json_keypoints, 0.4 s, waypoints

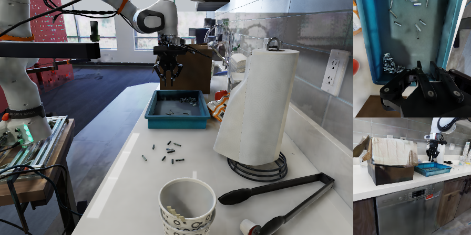R 601 23 123, 2 1 -100, -97 24 -1, 26. Camera 383 -968 380, 23 89 -39, 97 -25 0
{"arm": {"points": [598.7, 21.7, 243.4, 623.3, 17.5, 123.8, 578.4, 28.5, 123.1]}}

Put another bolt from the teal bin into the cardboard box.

{"arm": {"points": [600.0, -23.1, 167.2, 622.1, -26.3, 47.1, 577.1, -21.2, 47.3]}}
